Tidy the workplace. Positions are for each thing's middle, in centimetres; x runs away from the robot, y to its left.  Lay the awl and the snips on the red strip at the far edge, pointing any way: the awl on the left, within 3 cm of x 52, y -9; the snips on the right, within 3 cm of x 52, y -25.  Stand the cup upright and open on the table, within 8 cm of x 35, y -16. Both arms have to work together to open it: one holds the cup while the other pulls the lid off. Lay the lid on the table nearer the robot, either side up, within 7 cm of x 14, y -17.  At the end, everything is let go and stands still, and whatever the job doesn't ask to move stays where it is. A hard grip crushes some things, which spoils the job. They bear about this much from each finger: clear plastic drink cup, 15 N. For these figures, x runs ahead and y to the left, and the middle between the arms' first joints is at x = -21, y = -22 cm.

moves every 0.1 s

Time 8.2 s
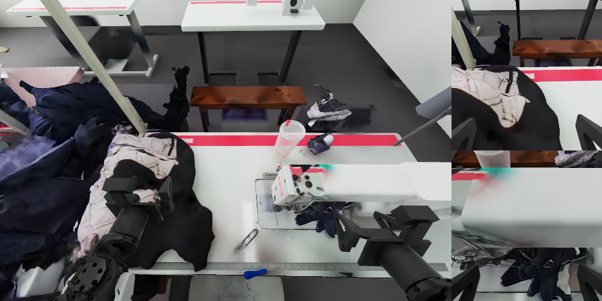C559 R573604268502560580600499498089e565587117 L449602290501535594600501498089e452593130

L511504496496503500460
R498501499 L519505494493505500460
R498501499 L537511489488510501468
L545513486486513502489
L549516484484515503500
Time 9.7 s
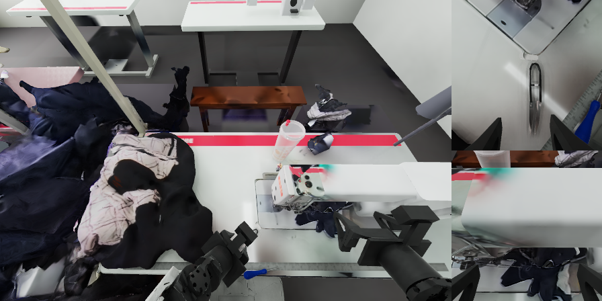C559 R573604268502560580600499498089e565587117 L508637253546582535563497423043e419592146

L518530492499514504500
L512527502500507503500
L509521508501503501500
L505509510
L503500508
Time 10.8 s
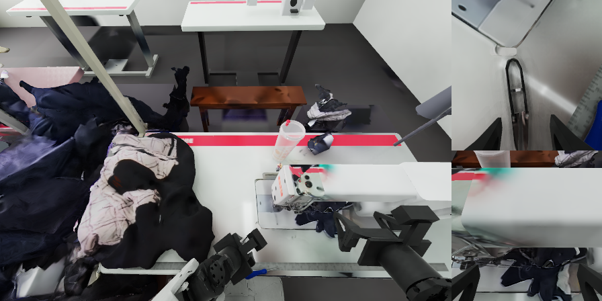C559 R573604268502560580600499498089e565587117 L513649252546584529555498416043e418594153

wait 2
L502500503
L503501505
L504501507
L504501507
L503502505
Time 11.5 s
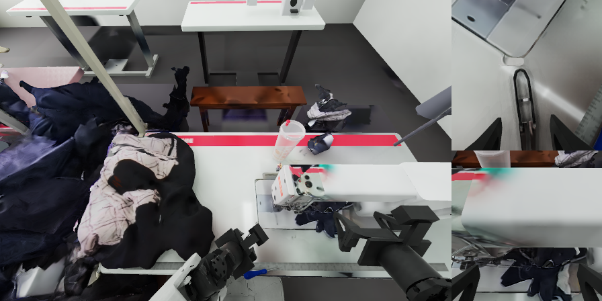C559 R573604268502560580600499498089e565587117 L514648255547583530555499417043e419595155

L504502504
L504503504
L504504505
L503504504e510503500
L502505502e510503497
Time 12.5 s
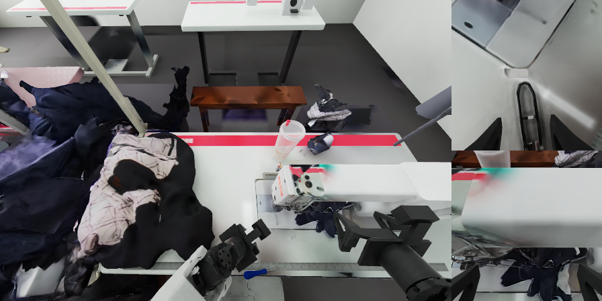C559 R573604268502560580600499498089e565587117 L517652258547583530555499416043e424596157

L500508498
L500509498e508501494
L499509498e509501493
L501509497
L501509497
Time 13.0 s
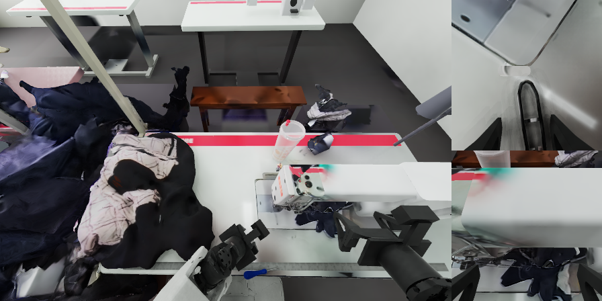C559 R573604268502560580600499498089e565587117 L516655258547583531555500416043e426597155

L500508497
L500500500
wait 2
L500502498
L500501498
hold
L500500499500500500460
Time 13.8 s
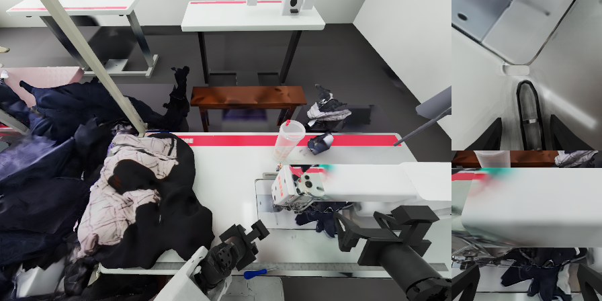C559 R573604268502560580600499498089e565587117 L516655258547583530555500416036e426597155

L500500499500500500460
L500500500500500500471
L500500500501500500482
L500500500501500500482
L500500500500500500482
L500489500
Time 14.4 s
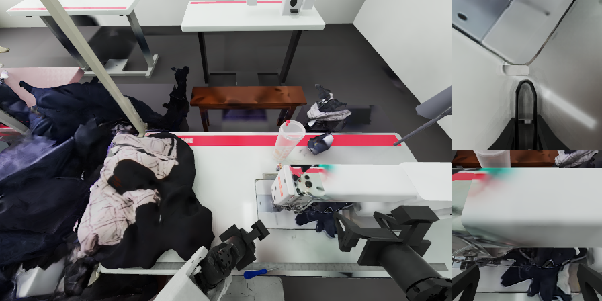C559 R573604268502560580600499498089e565587117 L516655258547583530555500416019e426597155

L499477501
L499466500
L501460501e500500498
L499476501e501500497
L498491502
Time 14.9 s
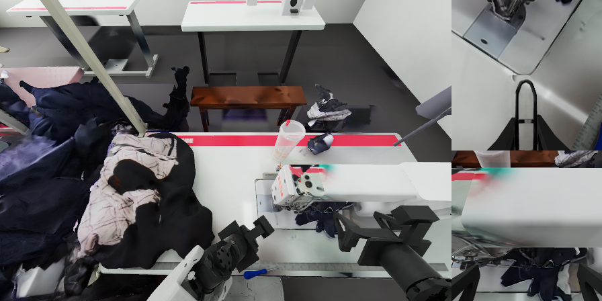C559 R573604268502560580600499498089e565587117 L516641259547583531555501416019e425597155

hold
L501502498
hold
hold
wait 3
L496495513502500498490
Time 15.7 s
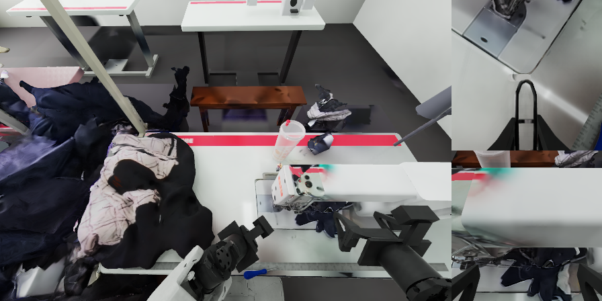C559 R573604268502560580600499498089e565587117 L516642259547583531555500416019e425597156

L493491525503501496490
L490488545504501494490
L487484563506499494490
L491486573506497495490e517509543
L498491571504497496490
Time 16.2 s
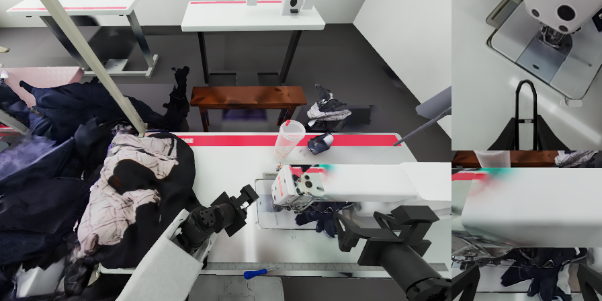C559 R573604268502560580600499498089e565587117 L511638282553577536556500417019e428599169

L511497569502496497490
L515500569501495499490
L513501571500493500490
L512500571500492501490
L510500571499490502490
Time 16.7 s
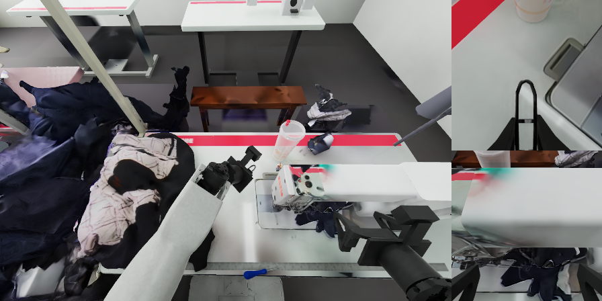C559 R573604268502560580600499498089e565587117 L518641314550577541564499424019e445600193

L506499572499488502490
L503498572497485503490e552487551
L501498571496483504490e554481552
L503503563496484503490
L508507555496487502490
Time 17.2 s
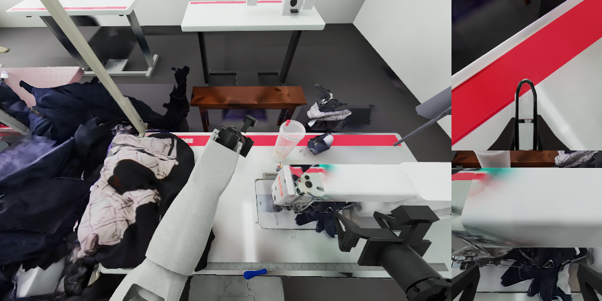C559 R573604268502560580600499498089e565587117 L516645346532582547582501443019e466593216

L508515539497492501490
L507523526498495500490
L505523515
L503524508e501491515
L500517503e494495510
